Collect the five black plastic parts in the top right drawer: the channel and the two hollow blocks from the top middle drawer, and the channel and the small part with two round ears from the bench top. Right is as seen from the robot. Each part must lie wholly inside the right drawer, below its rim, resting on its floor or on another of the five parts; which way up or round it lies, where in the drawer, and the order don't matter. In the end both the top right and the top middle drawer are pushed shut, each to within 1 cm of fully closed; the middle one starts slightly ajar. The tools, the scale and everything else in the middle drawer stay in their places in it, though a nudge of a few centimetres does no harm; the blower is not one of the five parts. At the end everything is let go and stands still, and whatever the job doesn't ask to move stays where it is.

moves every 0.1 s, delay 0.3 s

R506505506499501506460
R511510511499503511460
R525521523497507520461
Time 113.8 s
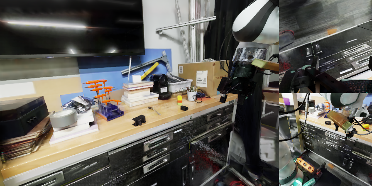C513 R592548363479598501404479482084e610439252

R538529535496511525470
R547535549497516528480
R552538559497518528489
R555539569498519526500
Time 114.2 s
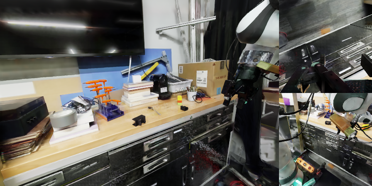C513 R595552364466594500407466488057e611438257

R558540579500520523500
R563545587502521520500
R568551589503522519500
R568554588506523519500
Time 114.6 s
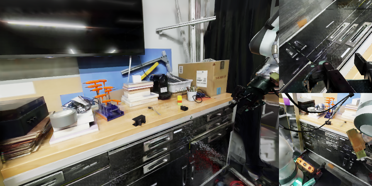C513 R609560378438577511423437508041e608439283

R565554587509524520500
R557550584513525521500
R550544583515525521500
R540537581518525520500
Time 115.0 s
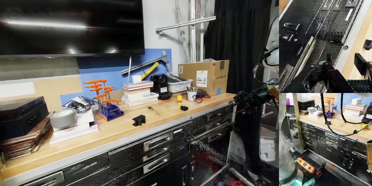C513 R627572402429562533443422524041e605454317

R534532580520525519500
R526529578522525518500
R521528576523525517500
R512528572522523516500
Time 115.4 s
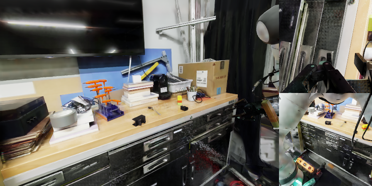C513 R641586424433541561468409525041e616474333

R506529568521522515500
R496527553516514512500
R489524539511508509500
R494514525507503505500
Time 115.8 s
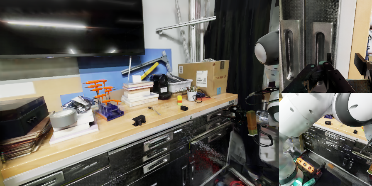C513 R645595445448515584490401512041e623491340

R502503516505502502500
R508496511504501501500
R509494507504501500500
R508494506503501501500
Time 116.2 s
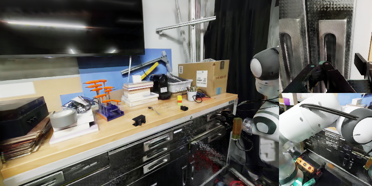C513 R640603455454503589500400504041e624503343

R505496504
R503498503
R501499502
hold
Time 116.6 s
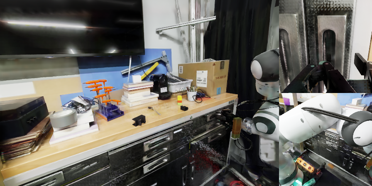C513 R641602457454502589499400502041e625505343

hold
hold
hold
hold
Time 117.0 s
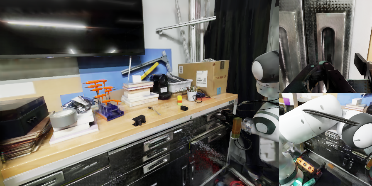C513 R642602457455500589500400500041e626506343

hold
R499499503
R499498506499501500500
R497498509
R496499510
R495501511
R495503511
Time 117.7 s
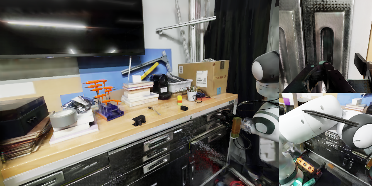C513 R642601458455499589501400499041e626506343

R495505511497501499500
R495506511497501499500
R494506512497500499500
R493506512497500499500
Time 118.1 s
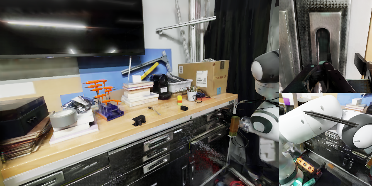C513 R641600460455497589501400498041e625506343

R495507510497500499500
R496507508496500499500
R498507505496501499492
R498506504496500499492
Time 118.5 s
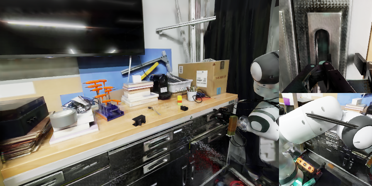C513 R639599462455497589501400497041e625507343

R498506503496500499460e495499502
R498503504497500499466
R498502503497500499469
R498500503497500499473
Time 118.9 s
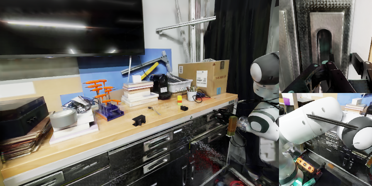C513 R640600462455497589501400497032e625508343

R499500501497500499473
R500500499497500499473
R502500494
R505500489
R506498480498499499490
R507496470500498499490
R513495456500497499490
R517494444500497499490
R523493430499497499490
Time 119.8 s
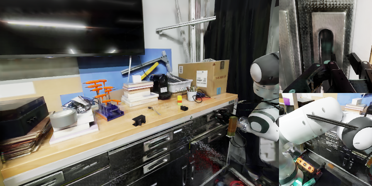C513 R640601462455497589501400498027e625508343

R526493421499497498490
R529493414499497498490
R530493410498498498490
R531493410
